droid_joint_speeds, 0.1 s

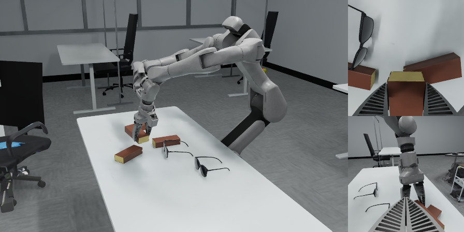R joints -29 -67 -29 -92 50 -2 68, 493 -131 273, 15 93 -34, 99 -16 0, 0. L joints -42 28 112 -82 112 -43 29, 554 2 111, 7 -36 -93, 96 27 -3, 74. Camera 983 1685 861, -32 -88 -34, -94 35 0

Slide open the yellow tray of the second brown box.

[0.10, 0.52, -0.34, 0.04, -0.40, -0.03, -0.36, 1.00, -0.12, 0.70, 0.39, 0.01, 0.84, 1.18, 0.96, 0.54]
